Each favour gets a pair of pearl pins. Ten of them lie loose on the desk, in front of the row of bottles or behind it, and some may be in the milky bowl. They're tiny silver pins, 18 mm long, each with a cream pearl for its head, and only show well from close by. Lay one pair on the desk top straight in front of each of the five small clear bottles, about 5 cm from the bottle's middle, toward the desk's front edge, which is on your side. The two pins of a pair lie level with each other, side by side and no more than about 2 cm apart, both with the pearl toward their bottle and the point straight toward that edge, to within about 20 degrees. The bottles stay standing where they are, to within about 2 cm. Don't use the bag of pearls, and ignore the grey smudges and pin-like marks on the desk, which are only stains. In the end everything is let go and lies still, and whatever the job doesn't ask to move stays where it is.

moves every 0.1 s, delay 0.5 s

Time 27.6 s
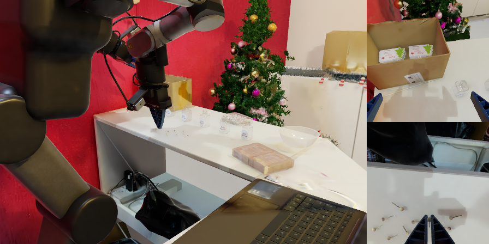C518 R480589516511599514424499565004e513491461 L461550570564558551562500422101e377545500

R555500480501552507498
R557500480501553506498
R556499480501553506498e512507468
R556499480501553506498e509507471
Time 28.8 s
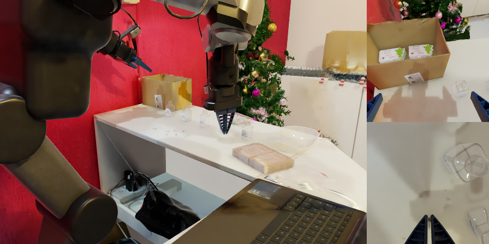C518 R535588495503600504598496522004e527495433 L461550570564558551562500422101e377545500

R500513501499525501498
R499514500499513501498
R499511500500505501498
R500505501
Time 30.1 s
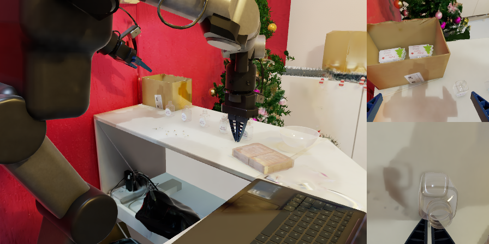C518 R540594493500600500571500430006e525500436 L461550570564558551562500422101e377545500

hold
R500492500
R500485500500499500500
R494484504501489500500
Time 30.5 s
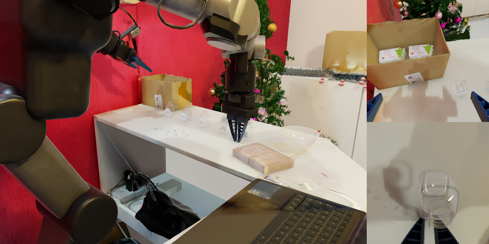C518 R540594493499600500571500430010e525499436 L461550570564558551562500422101e377545500

R487487506501480500500
R474493509500466500506
R467498511500455499506
R458500513500449500500
R456500514500448500500
R455500515500447500500
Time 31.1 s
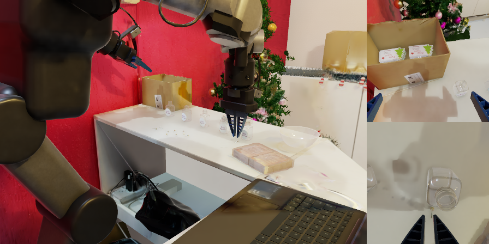C518 R536588494499600500585501447011e526498436 L461550570564558551562500422101e377545500

R455500514500447500500
R455499514500447500500e491495522
R455499514500447500500e489494524
R460499513500451499500
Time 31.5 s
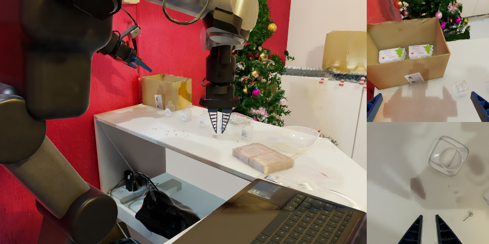C518 R520588500500600500598500517015e524497440 L461550570564558551562500422101e377545500

R464500512500455499500
R475503508500468500500
R484506505500480500500
R494505502500491500500
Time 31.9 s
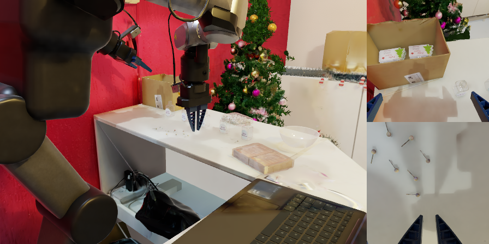C518 R504588505499600500565500576015e521496446 L461550570564558551562500422101e377545500

R498502501
hold
hold
hold
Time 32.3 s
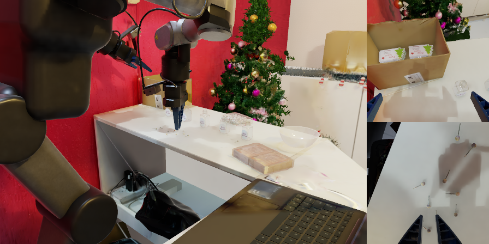C518 R493590508500600500521500598015e518496452 L461550570564558551562500422101e377545500

R501505499
R501510499
R500512498
R499510499
R499507499499500500495
R499504498499500500495e499497503
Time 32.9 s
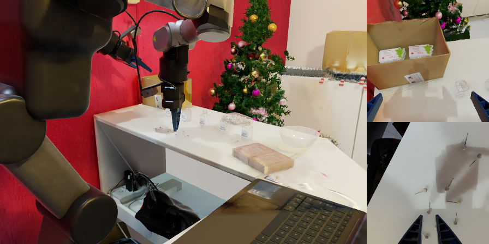C518 R493590509500600500520500598015e517497453 L461550570564558551562500422101e377545500

R499502498500500500487e500495503
R500501498500500500490
R500501498
R500501498
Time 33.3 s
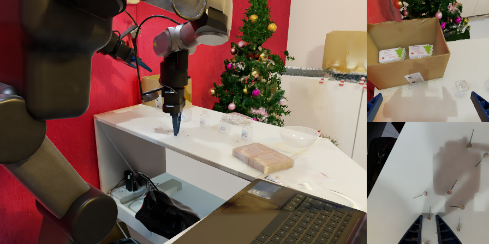C518 R493594508500600500520500598013e517498453 L461550570564558551562500422101e377545500

R500501498
R500493499
R501484499
R512481499501492499498
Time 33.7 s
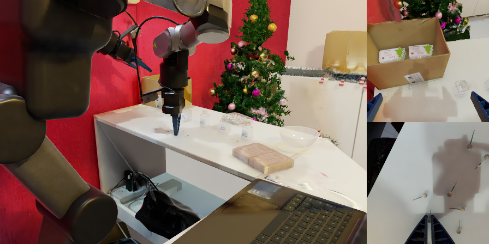C518 R493594508500600500520500598004e517497453 L461550570564558551562500422101e377545500

R522483497501485500498
R542490489500474500498
R556495484501466500498
R568498479501463499498
R567500477500464500498
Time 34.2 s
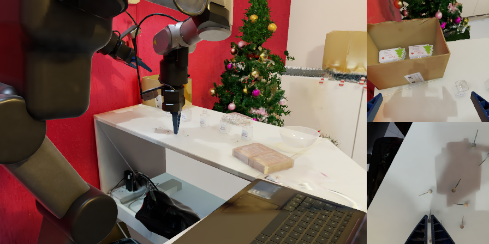C518 R494590507500600499515501599004e519495451 L461550570564558551562500422101e377545500

R545500485500478500498
R545500486501477500498
R549501485501469500498
R541500488501481499498
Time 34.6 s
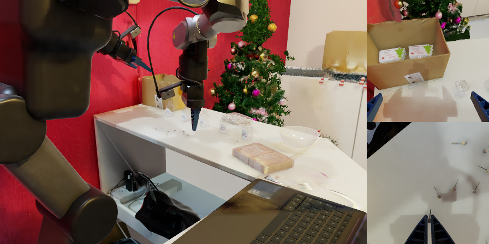C518 R514588500500600500467500594004e525490443 L461550570564558551562500422101e377545500

R526506493501488500498e500509493
R522512495501484500498e498514497
R516514495500491500498
R505511500
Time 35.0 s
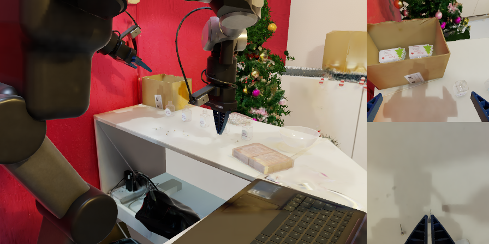C518 R534588493500600499430501572004e528489435 L461550570564558551562500422101e377545500

R500505504
R500501503
R500499503
R500499503
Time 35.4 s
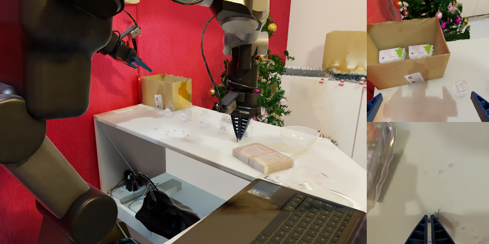C518 R543592489501600499419501558004e529491432 L461550570564558551562500422101e377545500

R500499503
R499499503
R499499502
hold
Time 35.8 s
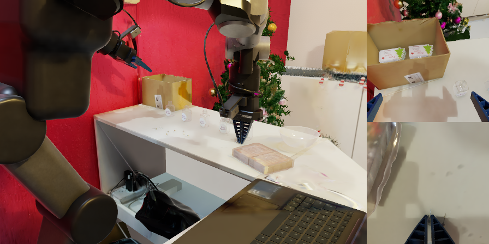C518 R543594490500600499419501558004e528493433 L461550570564558551562500422101e377545500

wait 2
R502500502
R503500503
R502500502500500500514
R500499501500500500507
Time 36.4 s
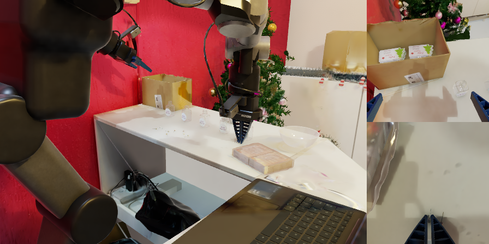C518 R543594490500600500419500558004e528493433 L461550570564558551562500422101e377545500

hold
hold
hold
hold
hold
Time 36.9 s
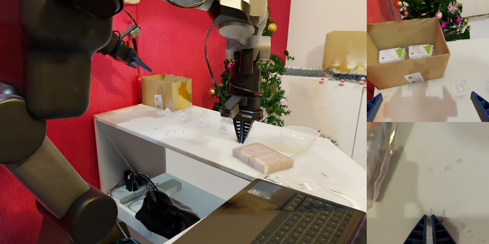C518 R544594491500600500419500558012e528493434 L461550570564558551562500422101e377545500

R499492499
R497485497
R489484502500502500500
R481487507500505500500
R465493514500507500506
R453498517500510500506
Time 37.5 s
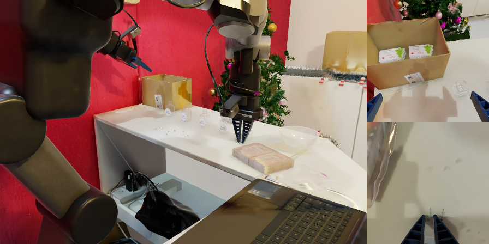C518 R543593491500600500419500558010e528492433 L461550570564558551562500422101e377545500

R441501520500510500500
R438501521500511500500
R442501520500510500500e487512523
R449501518500509500500e486512523
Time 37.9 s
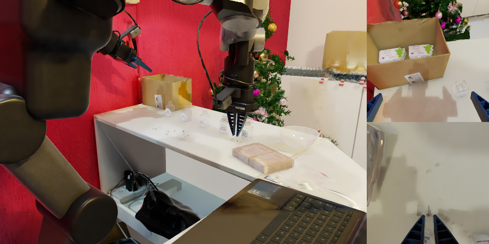C518 R536587493500600500424500566011e528490434 L461550570564558551562500422101e377545500

R464504512500506501500
R477507508500503500500
R492506503
R497504500
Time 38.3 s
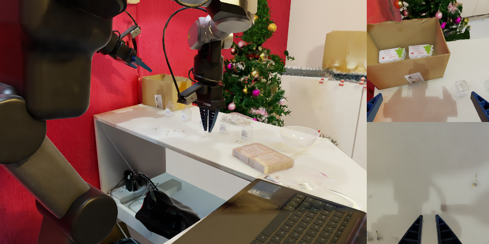C518 R513588502501600500437501578015e525491441 L461550570564558551562500422101e377545500

R501502498
R500502498
R500502498
R500501498
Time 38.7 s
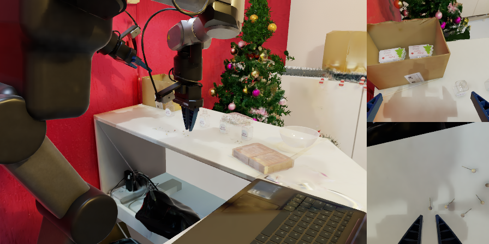C518 R503589506500600500443500582015e522494447 L461550570564558551562500422101e377545500

R500501499
hold
hold
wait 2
R500505500
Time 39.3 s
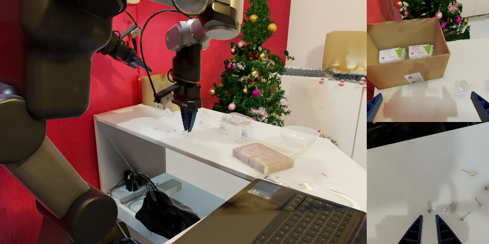C518 R503589505501600500443501582015e521495447 L461550570564558551562500422101e377545500

R500511500500499500500
R500512499
R499510499
R499506499500500501495
R498504499500500501495
R499502499500500500487
R500501499500500500490
R500501498
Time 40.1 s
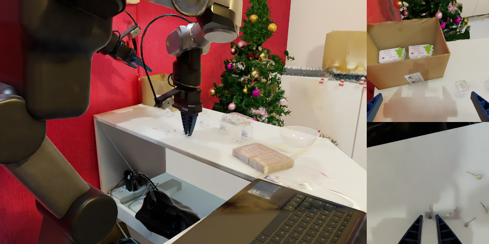C518 R503594505501600500442500582014e521497447 L461550570564558551562500422101e377545500

R500501498
R500501498
R501492499
R502484500
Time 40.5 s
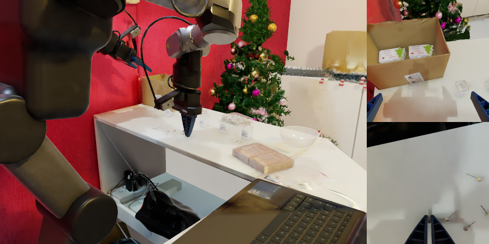C518 R503594506500600501442500582004e521497447 L461550570564558551562500422101e377545500

R512481505500497500498
R522483508501495500498
R539490510501493499498
R549496512501490499498e501493502
R543505510501492500498
R533512508501495500498
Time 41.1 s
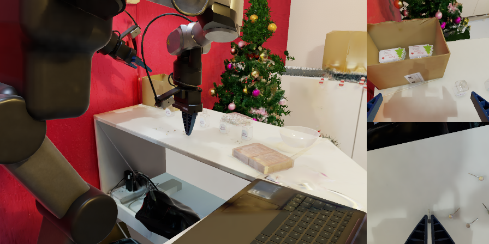C518 R504590505500600499440501580004e522495447 L461550570564558551562500422101e377545500

R515514504
R504511503
R499505503
R499501502
